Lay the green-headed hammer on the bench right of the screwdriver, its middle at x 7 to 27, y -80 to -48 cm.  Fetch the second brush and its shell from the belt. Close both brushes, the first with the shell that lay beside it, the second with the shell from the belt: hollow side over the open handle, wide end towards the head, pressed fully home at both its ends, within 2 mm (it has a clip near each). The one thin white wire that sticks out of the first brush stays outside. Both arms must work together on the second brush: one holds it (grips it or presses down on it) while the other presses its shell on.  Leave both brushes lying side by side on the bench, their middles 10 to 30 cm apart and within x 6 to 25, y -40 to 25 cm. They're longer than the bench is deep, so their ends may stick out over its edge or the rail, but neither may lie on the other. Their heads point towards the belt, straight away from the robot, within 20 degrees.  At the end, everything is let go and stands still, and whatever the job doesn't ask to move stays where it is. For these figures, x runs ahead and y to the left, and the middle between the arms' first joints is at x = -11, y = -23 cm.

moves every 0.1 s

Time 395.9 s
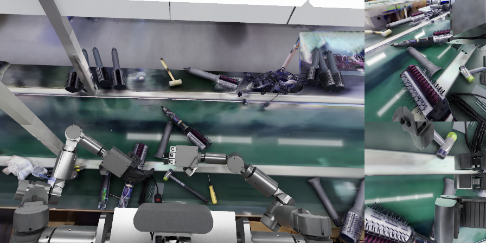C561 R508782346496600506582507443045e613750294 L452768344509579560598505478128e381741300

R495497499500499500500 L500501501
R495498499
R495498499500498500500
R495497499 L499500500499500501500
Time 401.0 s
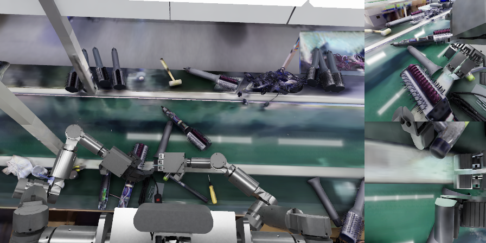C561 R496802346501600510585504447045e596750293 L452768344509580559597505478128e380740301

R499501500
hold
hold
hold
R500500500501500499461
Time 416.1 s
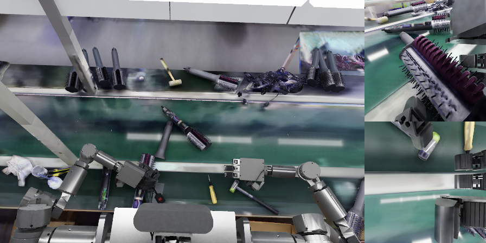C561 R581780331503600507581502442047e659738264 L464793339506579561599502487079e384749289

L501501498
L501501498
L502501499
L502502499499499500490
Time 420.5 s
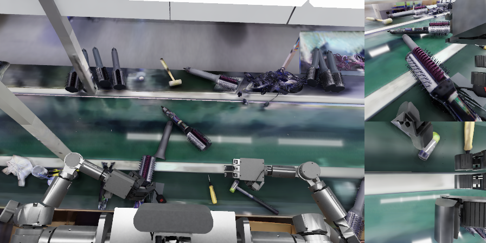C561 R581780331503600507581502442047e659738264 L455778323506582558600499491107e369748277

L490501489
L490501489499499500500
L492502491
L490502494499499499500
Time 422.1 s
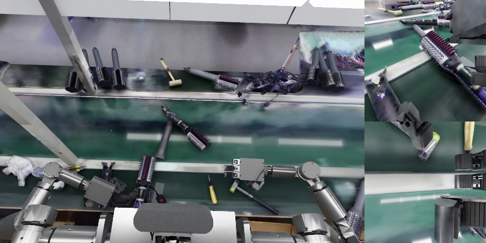C561 R581780331503600507581502442047e659738264 L435782316504584554600497496107e356742264

L486503500
L487503500
L488503500499499500500
L489503500
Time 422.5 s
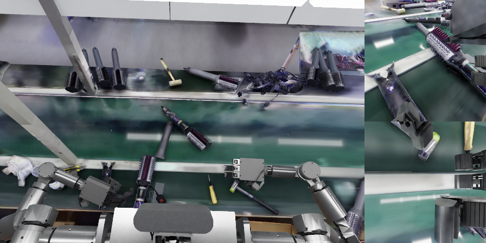C561 R581780331503600507581502442047e659738264 L430783316504585553600497497107e354741263

L490503500
L491503501499499499500
L492502501
L493502501
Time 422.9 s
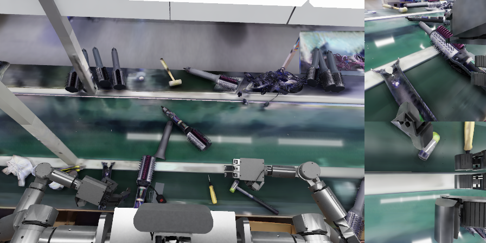C561 R581780331503600507581502442047e659738264 L426784316504585552600496498107e353740262

L493501501
L494501500
L494502500
L495502501
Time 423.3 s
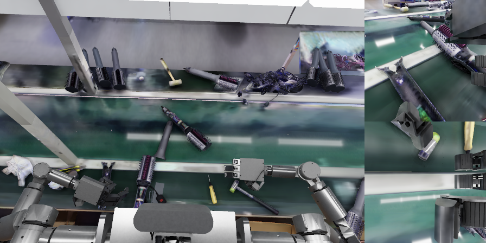C561 R581780331503600507581502442047e659738264 L424785317504585552600496498107e353739262

L496501501
L496501500499499500500
L496501500
L497500500
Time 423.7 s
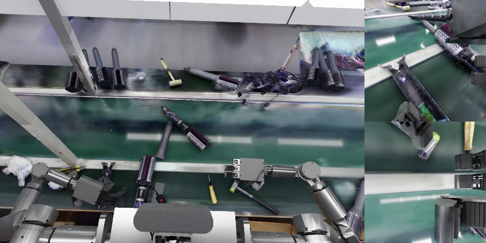C561 R581780331503600507581502442047e659738264 L422785317504586551600496499107e352739262

L497500500
L497501501
L498501501
L498501500
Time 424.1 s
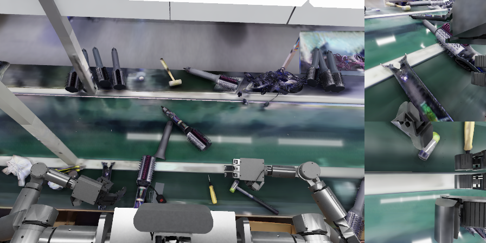C561 R581780331503600507581502442047e659738264 L421785317504586551600496499107e352739262

L498501500
L498500500
L497500500
L497501500
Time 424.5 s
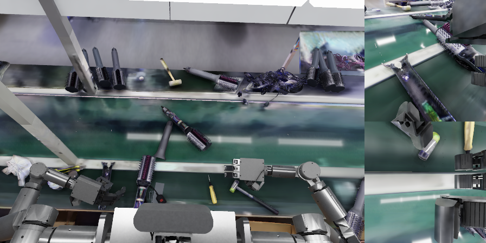C561 R581780331503600507581502442047e659738264 L420785317504586551600496499107e352738262

L498501500
L498500500
L497500501
L498501501
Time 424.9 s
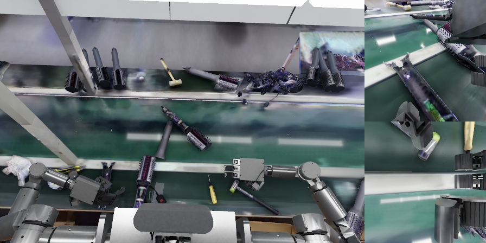C561 R581780331503600507581502442047e659738264 L419786317504586551600496499107e352738262

hold
hold
hold
hold
L499506500499499500460
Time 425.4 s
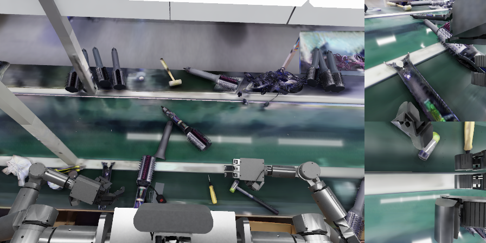C561 R581780331503600507581502442047e659738264 L419786317503586551600496500080e352738262

L498511500499499500460
L497512501
L498511501500499500495
L498510500500499499494
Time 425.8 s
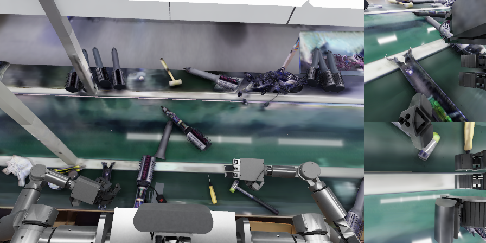C561 R581780331503600507581502442047e659738264 L418791318503586551600496501060e353740263

L498508500
L499508500
L499507500
L498506500499499500500
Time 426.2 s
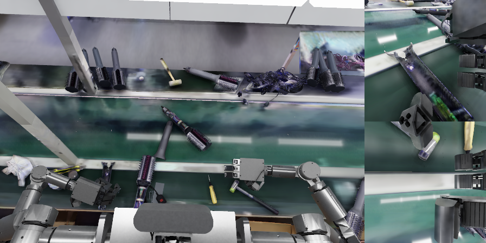C561 R581780331503600507581502442047e659738264 L417794318503586551600495501058e354741263

L499504500
L500504500
L500505500
L500504500
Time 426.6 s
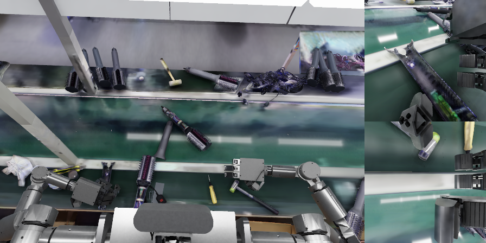C561 R581780331503600507581502442047e659738264 L417796318503586550600495502058e355741263

L500504500
L500504500
L500503500
L500503500
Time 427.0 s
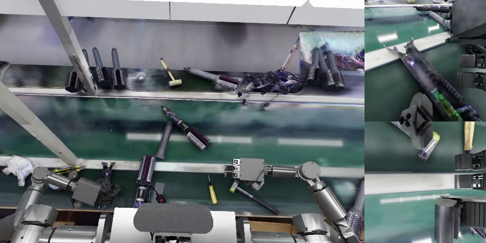C561 R581780331503600507581502442047e659738264 L417797318503586550600495502058e355742263

L500503500
L500503500
L500503500
L500502500
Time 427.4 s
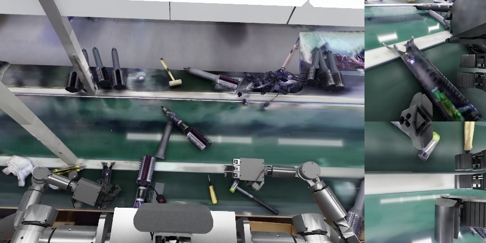C561 R581780331503600507581502442047e659738264 L417799318503586550600495502058e356742263

L500502500
L500503500
L500503500
L500502500
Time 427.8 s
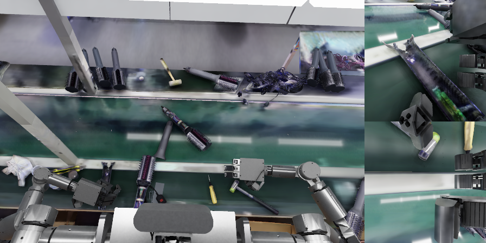C561 R581780331503600507581502442047e659738264 L417800318503586550600495502058e356742263

L501502500
L501502500
L500502500
hold
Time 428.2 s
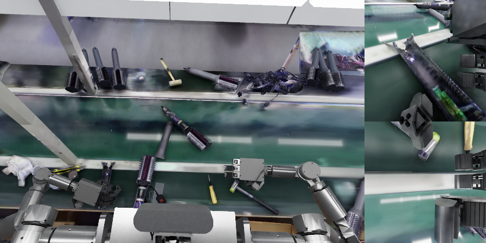C561 R581780331503600507581502442047e659738264 L417800318503586550600495502058e357743263

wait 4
L500501500
L501502500501501501500
L501502500
L501502501
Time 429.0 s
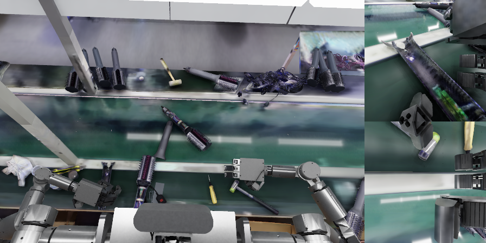C561 R581780331503600507581502442047e659738264 L417801318503586551600496501058e357743264

L501502501
hold
hold
hold
hold
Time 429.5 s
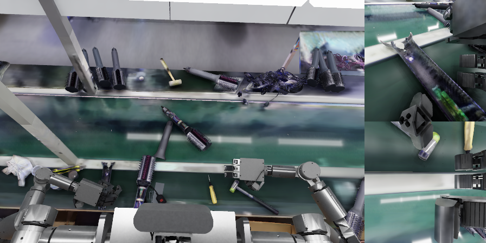C561 R581780331503600507581502442047e659738264 L417801318503586551600496501058e357743264

L500500500500500500468
L500500500500500500468
L500500500500500500506
hold
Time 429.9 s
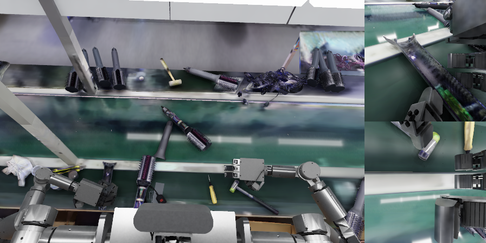C561 R581780331503600507581502442047e659738264 L417801318503586551600496501028e357743264

L500500500500500500505
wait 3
L500494500
L500488500
L500486500
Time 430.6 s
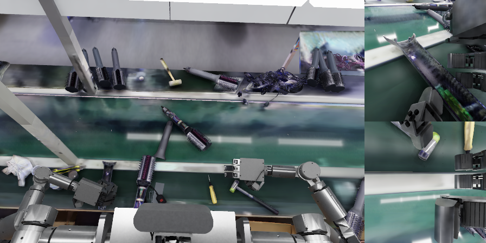C561 R581780331503600507581502442047e659738264 L418798318503586551600496501028e356742263

L500486500
L500491500
L500491500
L500488500
